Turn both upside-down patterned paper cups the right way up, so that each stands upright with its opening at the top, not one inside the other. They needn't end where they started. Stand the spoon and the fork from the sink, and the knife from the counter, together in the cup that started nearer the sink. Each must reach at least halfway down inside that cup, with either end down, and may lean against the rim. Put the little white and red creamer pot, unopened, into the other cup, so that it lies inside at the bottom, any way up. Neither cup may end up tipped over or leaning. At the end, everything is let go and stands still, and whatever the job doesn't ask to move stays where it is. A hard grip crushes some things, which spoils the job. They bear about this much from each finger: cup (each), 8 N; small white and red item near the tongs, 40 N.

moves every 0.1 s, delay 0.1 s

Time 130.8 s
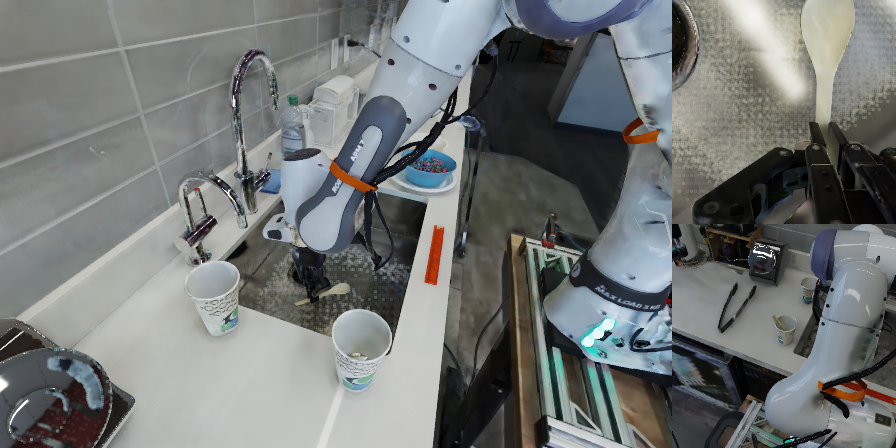C538 R494653373507599488554486417010e560498360

R537432470488490507490
R539428462487489508490
R533442471490492506490
R534439472491491507490
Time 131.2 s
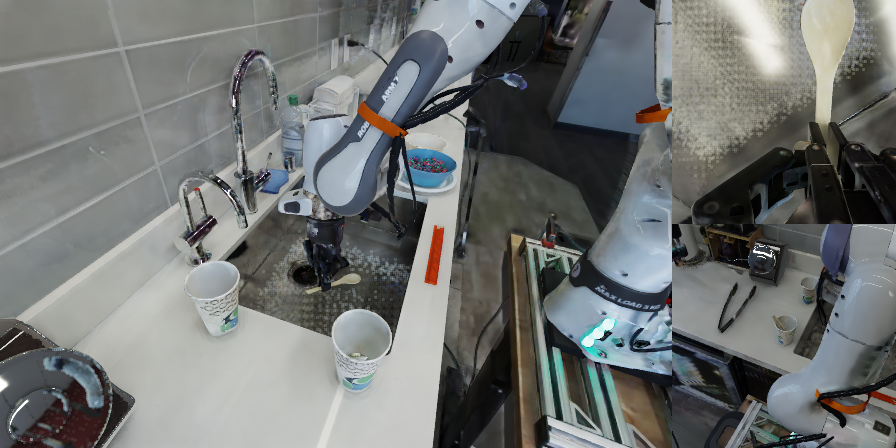C538 R500636366502597477562481424010e573485363

R533438467489491508490
R533432460487490510490
R532427455486489512490
R531426453486489514490
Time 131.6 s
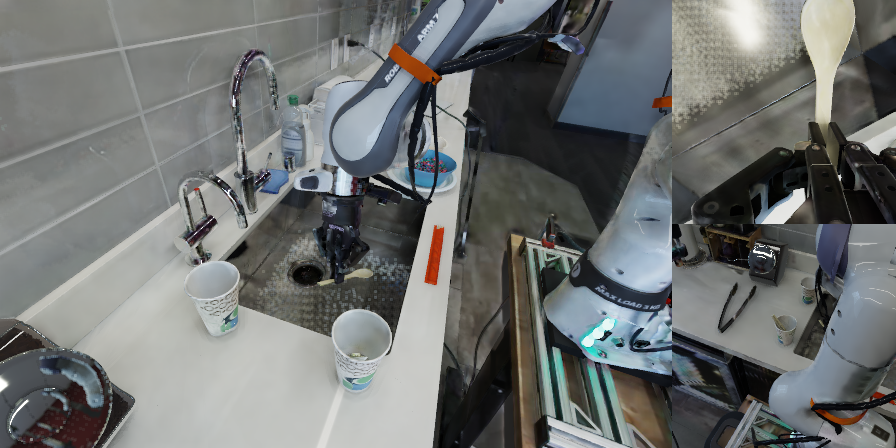C538 R506620356498594465569476431010e587474359

R528427450485488516490
R525430448485488517490
R521436447484488519490
R517441446484488520490
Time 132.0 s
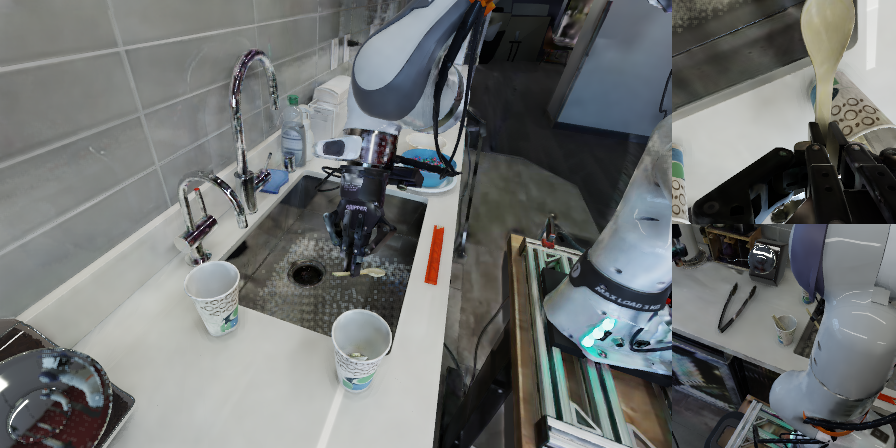C538 R510599341491586449579475444010e603467350

R513448447483489521490
R509454447483489521490
R506462451482490522490
R503468454482490522490
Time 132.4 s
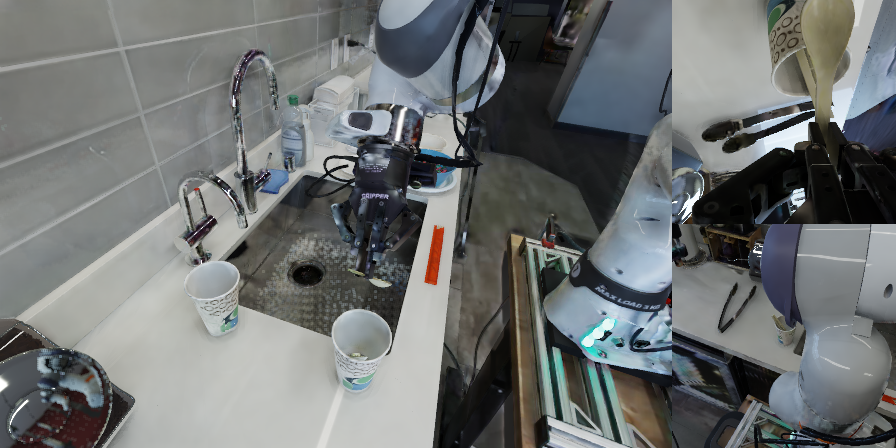C538 R512584324485573433588480458010e614464344

R503479470487493517490
R501485473487493517490
R499488472485493518490
R498501475484492518490
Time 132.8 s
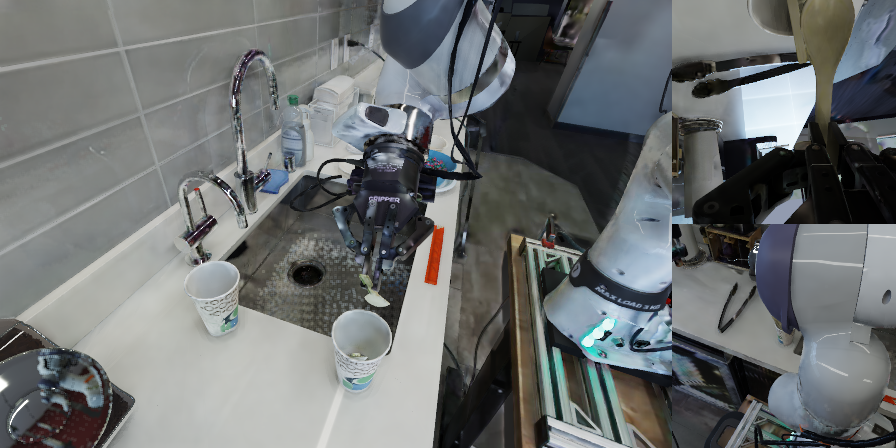C538 R512577313482559421594488469010e615464343

R497517481484492517491
R497534492489495512490
R496544500492498508490
R494534502495500506490
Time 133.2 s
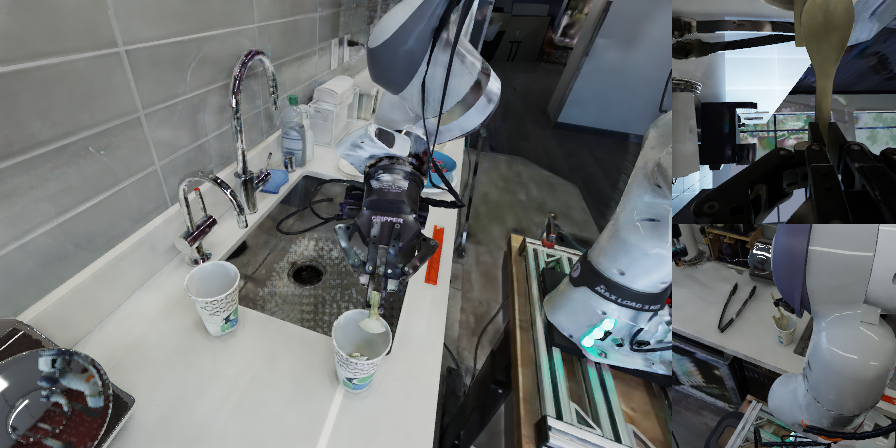C538 R514581308483546413597496478010e608465347

R492531504497501505490
R491528505499502505490
R492526505500502505490
R492523505500503505490
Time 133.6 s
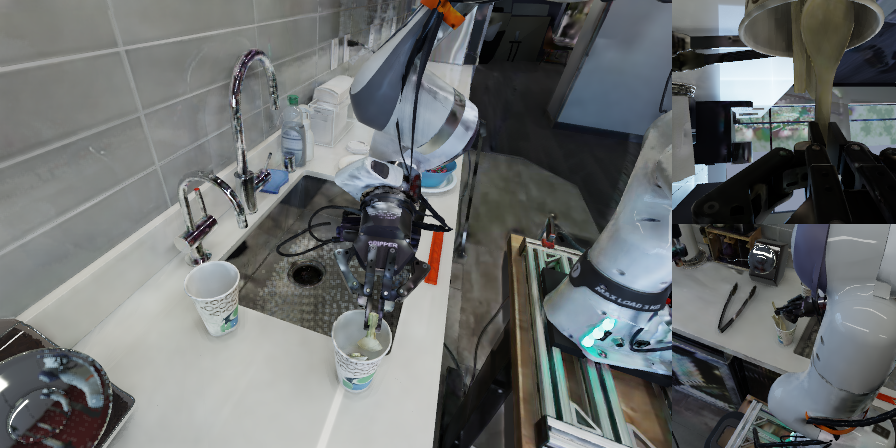C538 R514590308484543411598496480010e598468352

R493521505500503504490
R493519506501503504490
R493517506501503504490
R493516505501503504490
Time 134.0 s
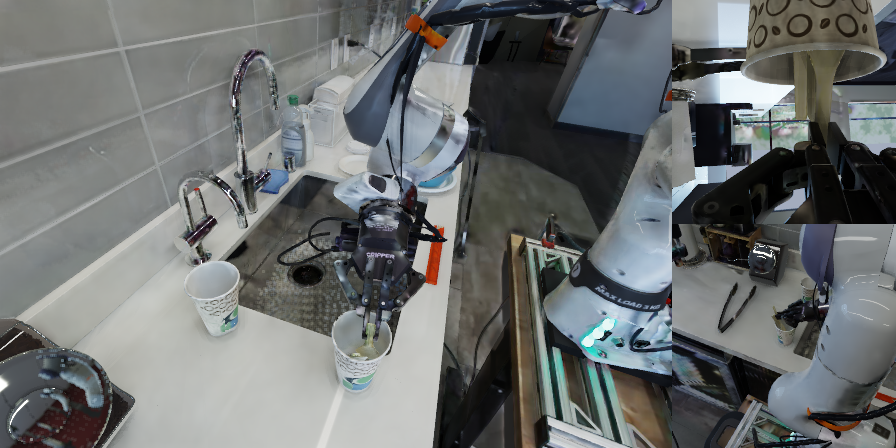C538 R514596309484542411598496480010e593470354

R493515505501503504490
R493514505501503504490
R493514505502503505490
R493513505502503505490
